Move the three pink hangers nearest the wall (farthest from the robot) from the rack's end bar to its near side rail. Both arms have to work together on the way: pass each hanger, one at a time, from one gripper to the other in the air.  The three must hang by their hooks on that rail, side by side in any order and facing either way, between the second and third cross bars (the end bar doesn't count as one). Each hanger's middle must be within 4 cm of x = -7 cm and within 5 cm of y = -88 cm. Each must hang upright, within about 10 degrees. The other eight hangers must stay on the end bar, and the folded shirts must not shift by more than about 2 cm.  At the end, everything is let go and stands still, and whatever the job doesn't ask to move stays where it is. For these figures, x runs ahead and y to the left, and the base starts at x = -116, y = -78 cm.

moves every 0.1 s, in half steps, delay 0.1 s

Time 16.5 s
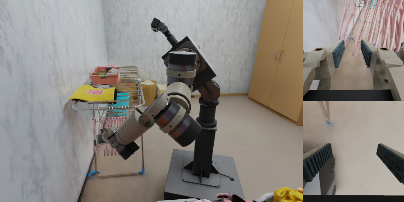C520 R529699654478597507521498598076e608602643 L434626457469561573592500539031e504543366 E514565

L433442563500512502500
L452460544500508502500
L473476527500506500500
L487490513
L496498502
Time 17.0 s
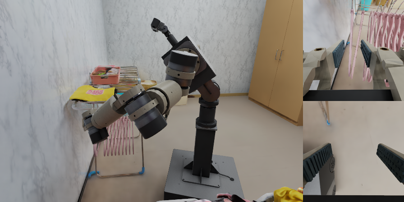C520 R530699654478597507522498598076e608602643 L421615470476560576595500531031e487539373 E514565

hold
hold
L496508506500500500485
L493516514500502500485
L485530529498504500491
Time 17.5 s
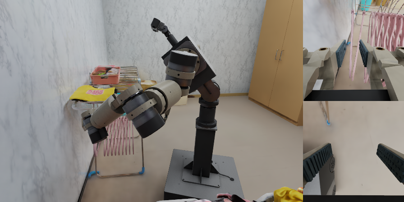C520 R530699654478597507522498598076e609602643 L420616471476560576595500530021e485539375 E514565

L476544541496506500500
L480544543496506498500
L484542541
L490536537
L495530530
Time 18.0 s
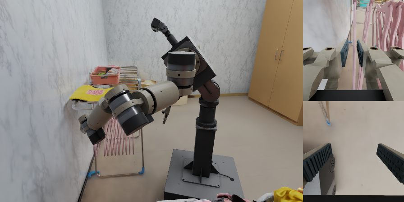C520 R529699654478597507522498598076e608602643 L415626481478562575596500527016e474543385 E514565

L495528526
L493528526
L497520518
L499512512
L500504506500502500484
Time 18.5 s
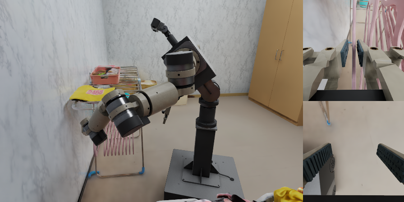C520 R529699654478597507522498598076e608602643 L413633488479562575596500527016e470548390 E514565

L504500502500502500484
L500500500500500500495
L500500500500500500495
L500500500500500500495
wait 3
R500490492500500502468 L500494500
R501480482500498504468 L500488500
